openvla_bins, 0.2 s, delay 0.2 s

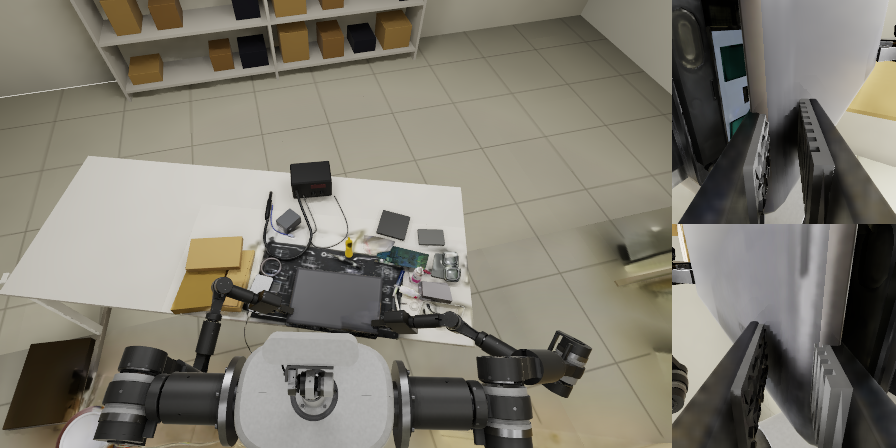R 151 381 1389, -85 19 49, 51 52 68, 16. L -180 337 1415, 84 40 37, 52 -39 -76, 12. Camera 1428, 0 -54 -84

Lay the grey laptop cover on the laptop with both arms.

128 129 129 128 128 128 1 129 129 130 128 128 128 0
